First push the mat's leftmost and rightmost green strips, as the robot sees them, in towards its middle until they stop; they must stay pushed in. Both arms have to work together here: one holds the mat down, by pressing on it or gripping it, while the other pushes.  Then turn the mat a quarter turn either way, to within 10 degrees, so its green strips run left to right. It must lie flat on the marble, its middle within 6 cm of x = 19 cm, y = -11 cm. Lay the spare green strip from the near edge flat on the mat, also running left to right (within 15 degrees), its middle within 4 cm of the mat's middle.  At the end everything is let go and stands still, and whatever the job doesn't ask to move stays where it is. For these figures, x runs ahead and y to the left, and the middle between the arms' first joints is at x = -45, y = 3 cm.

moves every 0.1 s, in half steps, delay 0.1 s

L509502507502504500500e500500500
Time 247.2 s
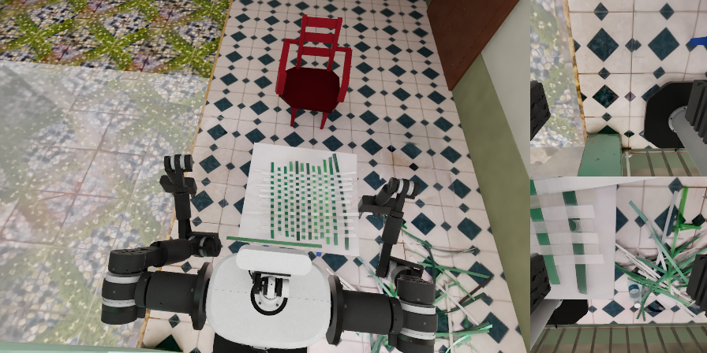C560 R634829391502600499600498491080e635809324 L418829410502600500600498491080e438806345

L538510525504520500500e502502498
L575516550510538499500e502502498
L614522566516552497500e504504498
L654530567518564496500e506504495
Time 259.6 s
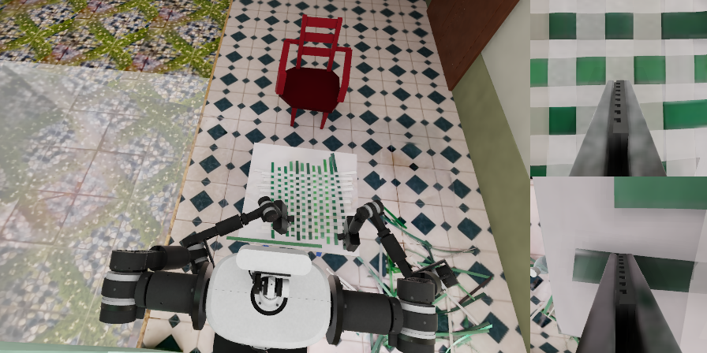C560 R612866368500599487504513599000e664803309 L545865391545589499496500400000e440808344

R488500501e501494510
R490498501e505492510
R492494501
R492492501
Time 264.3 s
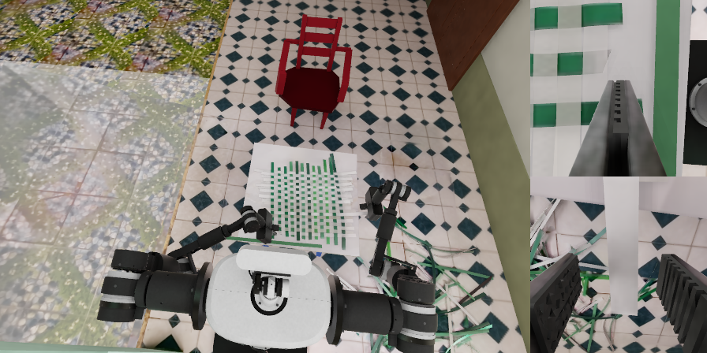C560 R643862408501600501500499600044e630810325 L526862378544590498496500400000e425818331

hold
R500502500
R500504502
R500506502
R500506502
R500504500
R500504500
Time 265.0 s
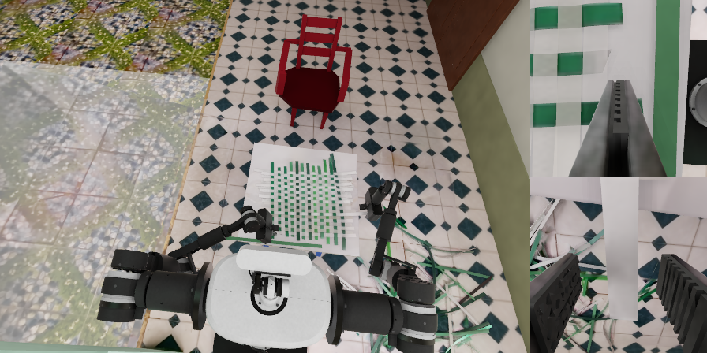C560 R643863408501600501500499600044e630810325 L526862378544590498496500400000e425818331

R500504500
R498504500
R500506502
R500506502
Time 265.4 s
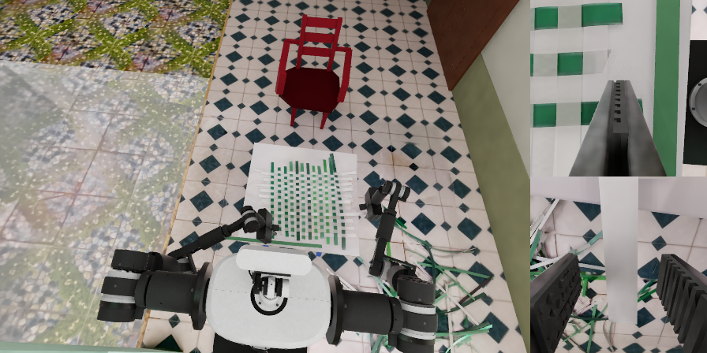C560 R643864409501600501500499600044e629810325 L526862378544590498496500400000e425818331

R500504500
R500504500
R500504502
R500504502
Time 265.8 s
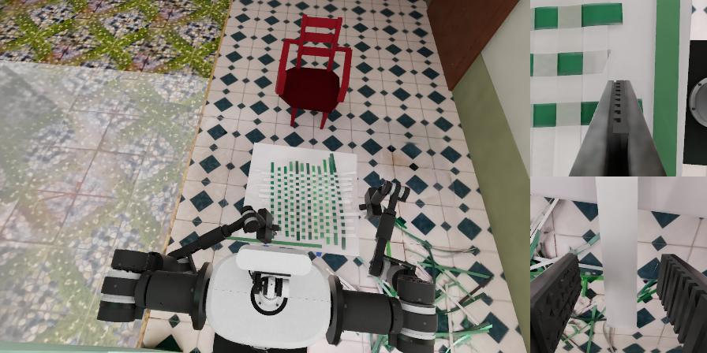C560 R643865409501600501500499600044e629810325 L526862378544590498496500400000e425818331

R500504500
R500506500
R500506502
R500504502
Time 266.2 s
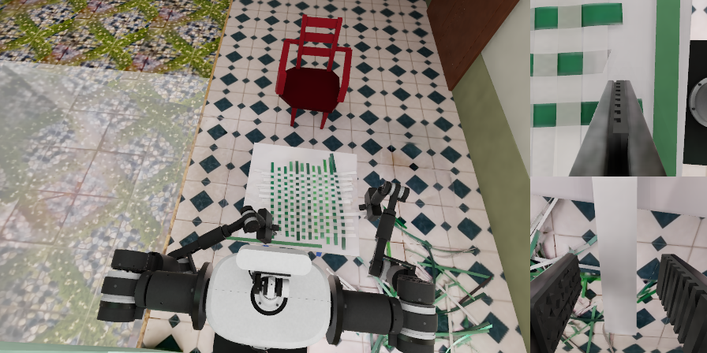C560 R644866409501600501500499600044e629810325 L526862378544590498496500400000e425818331

R500504500
R498504500
R500506500
R500506500
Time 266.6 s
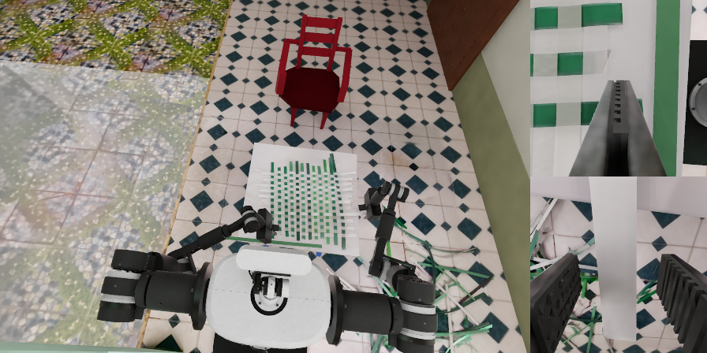C560 R643866409501600501500499600044e629810325 L526862378544590498496500400000e425818331

R500504500
R500504500
R500506500
R500506500
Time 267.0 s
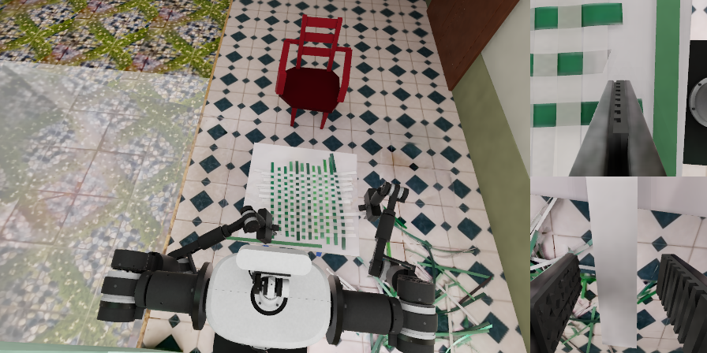C560 R644868409501600501500499600044e629810325 L526862378544590498496500400000e425818331

R500504500
R500502500500500500460
R500502500500500500460
R498502500500498500471
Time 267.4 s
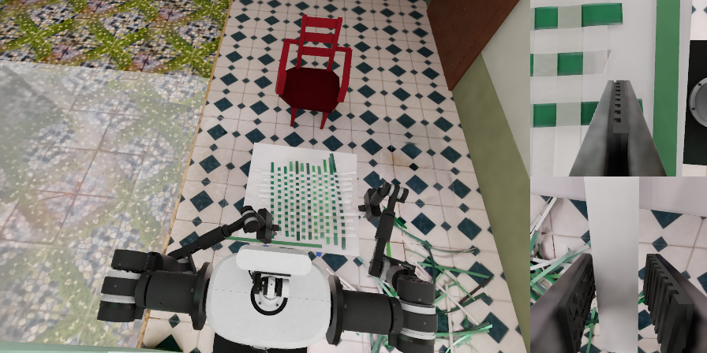C560 R644868409501600501500499600022e629810325 L526862378544590498496500400000e425818331

R500500500500500500485
R500500500500500500485
R500500500500500502485
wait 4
L500502502
L500502502
L498502502
L498504504
L498504504e507504489
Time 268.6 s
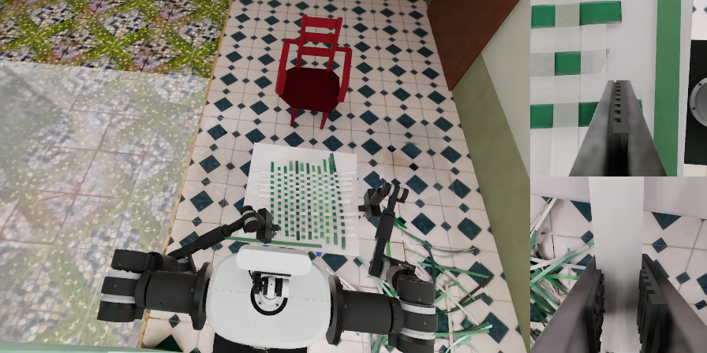C560 R643868409500600501500499600015e629810325 L526862378544590498496500400000e425818331

L498504502e509504489
L502504500
L500506502
L498506504
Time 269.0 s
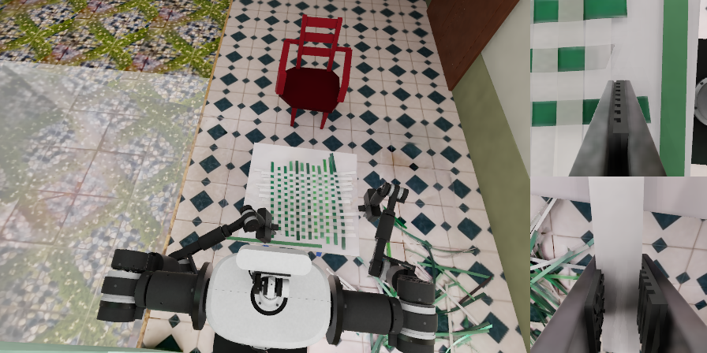C560 R643868409500600501500499600015e629810325 L525863379544590499496500400000e425818330

L498504504
L500504502
L500506500
hold
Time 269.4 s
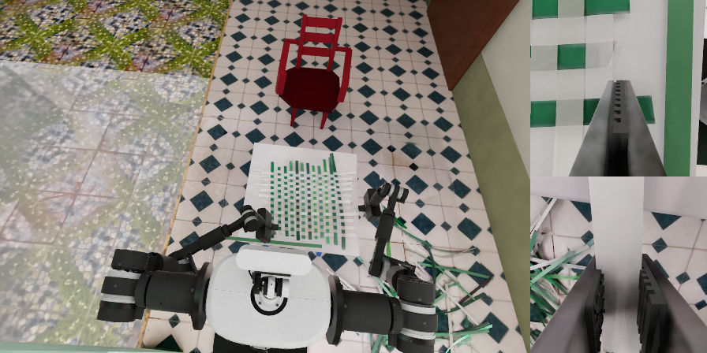C560 R643868409500600501500499600015e629810325 L525864379544590499496500400000e425818330

L500504500
L500504500
hold
L500504500
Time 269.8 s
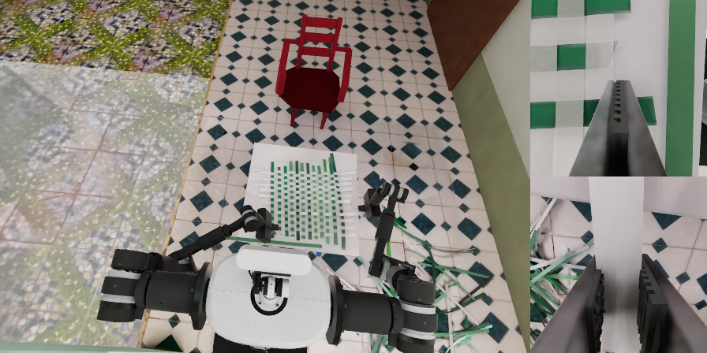C560 R643868409500600501500499600015e629810325 L525864379544590499496500400000e425818330

L500506500
L500500500
L500500500
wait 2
L502502500
hold
L506502499
L508502499
